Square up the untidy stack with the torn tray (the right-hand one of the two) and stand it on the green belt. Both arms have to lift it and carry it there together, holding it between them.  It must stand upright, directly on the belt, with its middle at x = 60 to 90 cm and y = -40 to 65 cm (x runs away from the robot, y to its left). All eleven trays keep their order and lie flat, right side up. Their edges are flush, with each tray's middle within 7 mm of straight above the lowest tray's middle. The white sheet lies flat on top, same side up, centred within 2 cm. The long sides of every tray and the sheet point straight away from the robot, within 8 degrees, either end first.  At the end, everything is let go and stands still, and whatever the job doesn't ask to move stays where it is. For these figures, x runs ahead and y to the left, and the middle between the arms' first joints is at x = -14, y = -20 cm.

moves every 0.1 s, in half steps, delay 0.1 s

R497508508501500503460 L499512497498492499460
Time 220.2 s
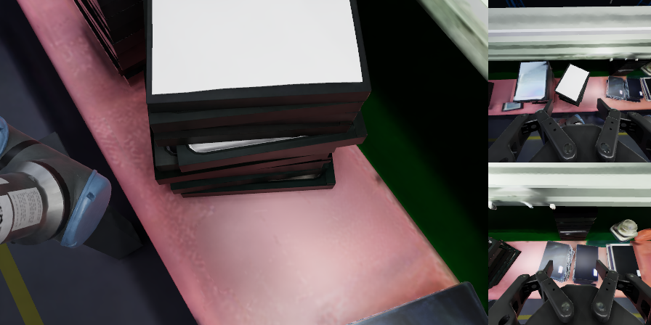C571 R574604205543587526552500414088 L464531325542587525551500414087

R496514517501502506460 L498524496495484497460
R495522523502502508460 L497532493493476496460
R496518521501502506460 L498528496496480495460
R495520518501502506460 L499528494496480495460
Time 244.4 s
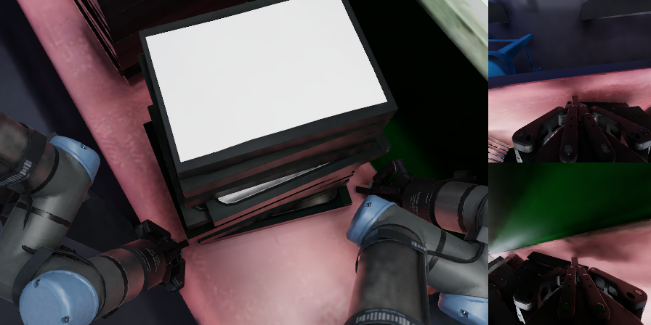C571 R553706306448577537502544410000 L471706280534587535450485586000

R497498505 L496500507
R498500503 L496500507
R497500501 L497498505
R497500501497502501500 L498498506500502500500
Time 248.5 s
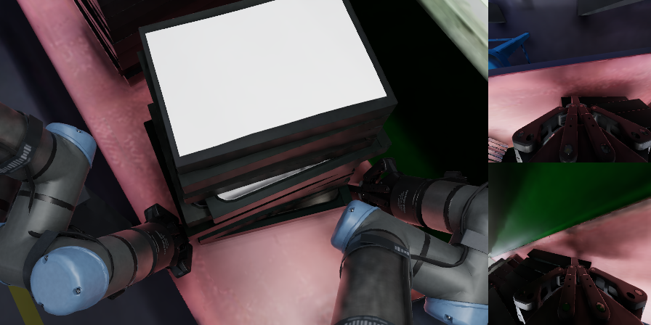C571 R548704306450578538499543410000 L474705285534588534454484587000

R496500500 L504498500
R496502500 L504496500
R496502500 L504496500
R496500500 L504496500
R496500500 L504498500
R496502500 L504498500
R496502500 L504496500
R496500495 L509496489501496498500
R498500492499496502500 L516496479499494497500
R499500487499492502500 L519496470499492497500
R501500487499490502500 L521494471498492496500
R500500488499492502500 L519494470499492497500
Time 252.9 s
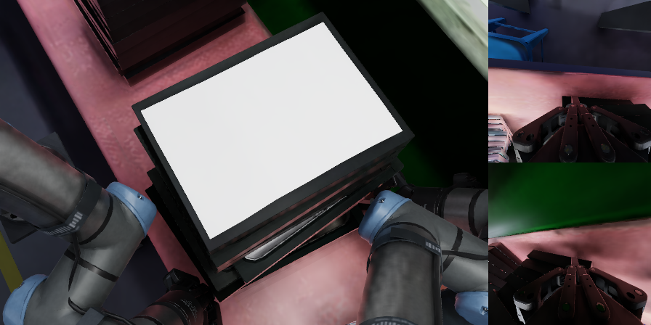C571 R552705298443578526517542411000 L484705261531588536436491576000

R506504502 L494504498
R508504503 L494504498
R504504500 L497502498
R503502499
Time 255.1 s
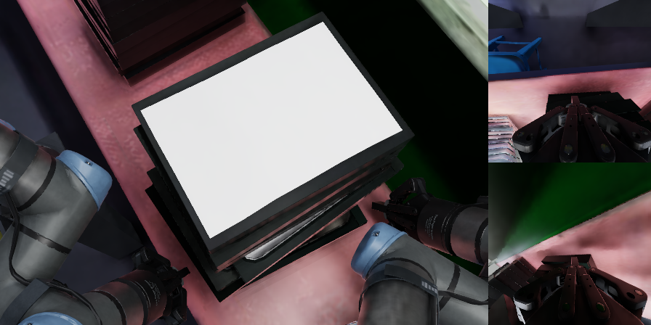C571 R557697296457580541493543410000 L473695267532589533449487585000

R494482491499514497500 L482478517501510503500
R494482491498514499500 L482478517501510503500
R494482491496514500500 L482478517501508503500
R492482490496512500500 L482478517500510504500
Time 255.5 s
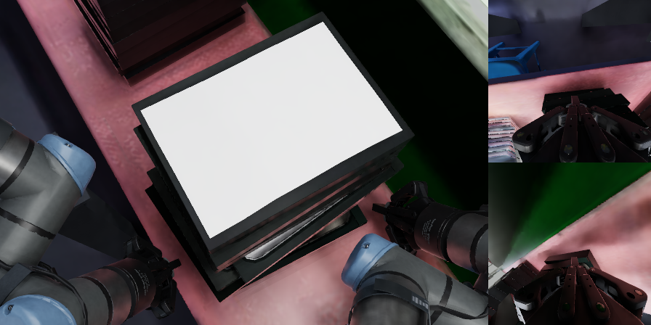C571 R556694294462581544486542411000 L469691270531590531455485588000

R494482491496512500500 L484480518500510504500
R492482490497512501500 L484478518500510504500
R493482493497512501500 L484478518501510503500
R491482492497510501500 L484478518501510503500
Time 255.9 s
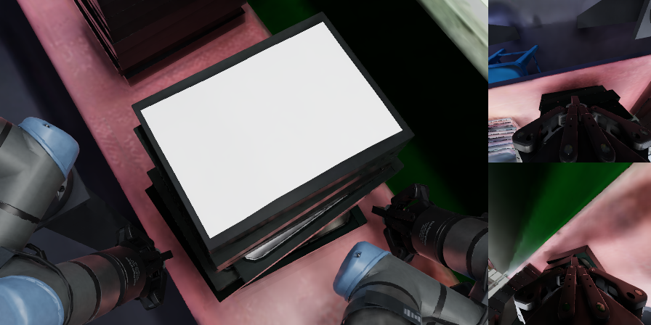C571 R555691292465582545479540411000 L466687273531590530461484591000

R493482493496510500500 L483480520501510503500
R491482492496510500500 L484480518501510506500
R491482492496510500500 L483480520500510504500
R491482492494510501500 L485480519501510506500
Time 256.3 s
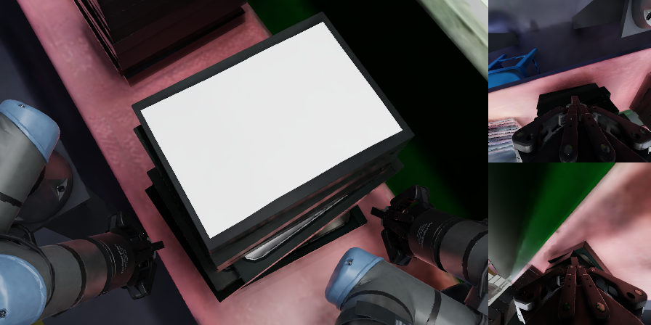C571 R554688290468583545473538411000 L463683276531591528467482593000

R493482493494510501500 L485478519500510504500
R491482492494510501500 L485480519501510506500
R491482492494510501500 L487476520500510504500
R491482492494510501500 L487478520500510504500
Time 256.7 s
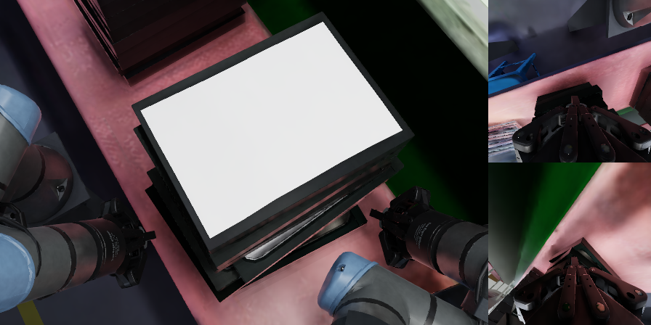C571 R553685289470584544467535412000 L461679280529592527474481595000

R491482492494510501500 L487478520500510504500
R491482492497510501500 L487480520500510504500
R491482492494510501500 L488478523500510504500
R491482492494508501500 L489478524500512504500
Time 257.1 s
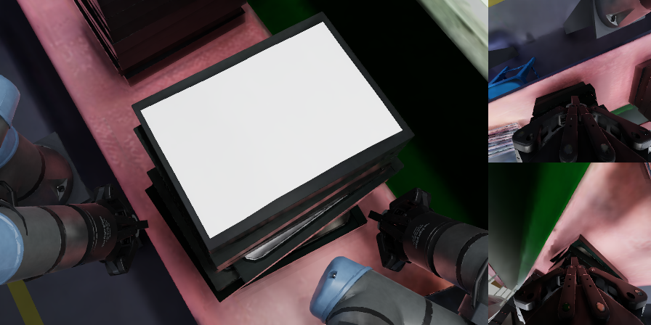C571 R551682287472585544461532414000 L458676283528593525480480596000

R491482492494508501500 L490478522500512504500
R492480495497508501500 L492480523501512506500
R491482492494510501500 L492480523501510506500
R491482492494510501500 L491482525501510506500
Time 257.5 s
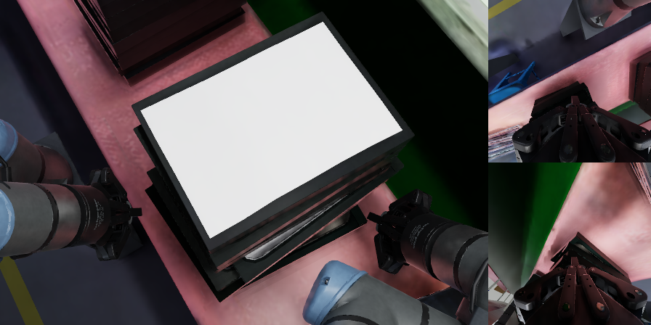C571 R550679286474587543456529415000 L456672288527594523488479597000

R491482492494510501500 L491480525500510504500
R490482494494508501500 L493482526500512504500
R490482494494508501500 L494480527500512504500
R490482494494508501500 L494482527501512506500
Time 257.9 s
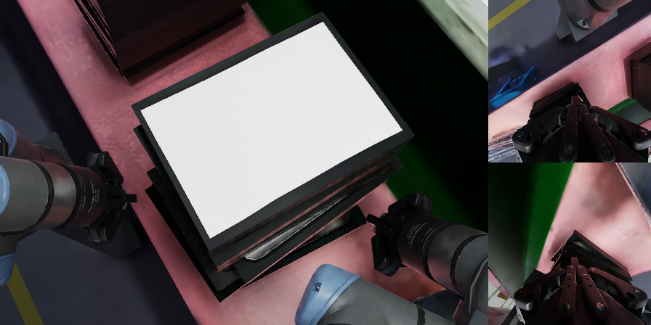C571 R548676284475588541451525417000 L455669292525594521496479598000

R492480495497508501500 L493482526501510506500
R491482492494508501500 L494482525500512507500
R491482492494508501500 L496482526498512506500
R490482494494510501500 L497482527498512506500
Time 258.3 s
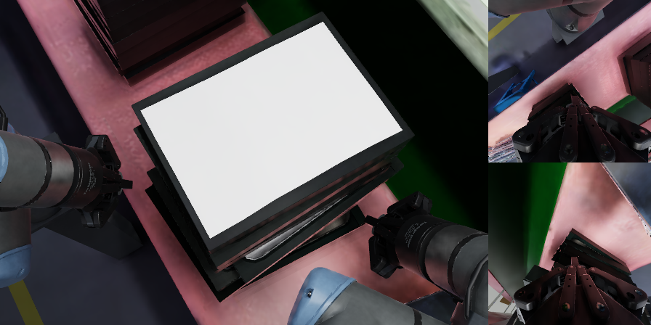C571 R547673283477589539447522418000 L454666297523595520504479598000

R490480496497508501500 L496482528501512506500
R490480496497508501500 L496482528501512506500
R490482494494508501500 L497482527501512506500
R490482494494508501500 L497482527500512504500
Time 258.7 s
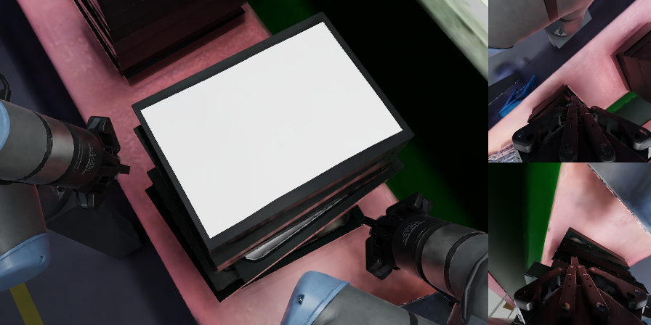C571 R545670282478590538442519421000 L453663302520596519512479597000

R492480495494508501500 L499482528501512506500
R492480495497508501500 L499482528501512506500
R490480496497508501500 L500482526501512506500
R490480496497508501500 L502482527501512503500
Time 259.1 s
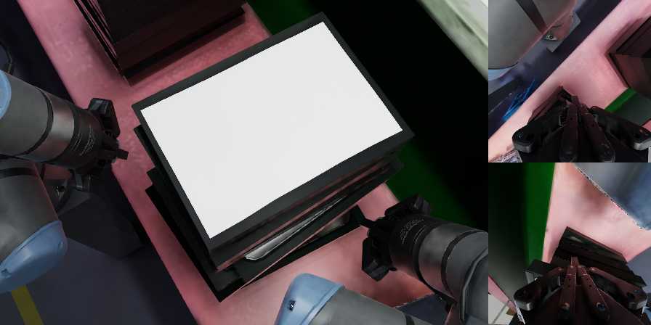C571 R544667281479591537438517423000 L453660307518597518520479596000

R489482495494508501500 L502482527501514503500
R490480496494508501500 L504482527501514503500
R489480498496508500500 L504482527501514503500
R489480498497508501500 L507482526500514500500
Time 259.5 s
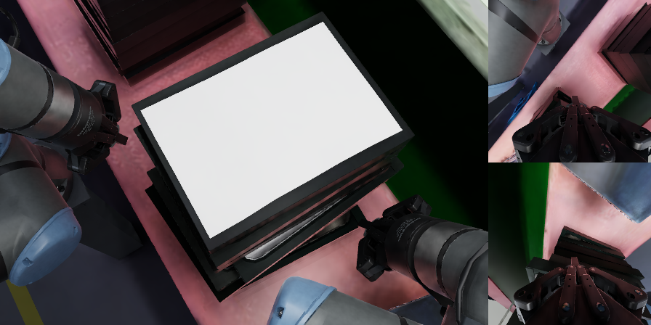C571 R542664280480592535434514426000 L453657312517597517529479593000

R489480498497508501500 L509482527500514500500
R490480496496508502500 L513482525501516498500
R489480498496506500500 L513484525501516498500
R488480500497506501500 L515484524500516496500
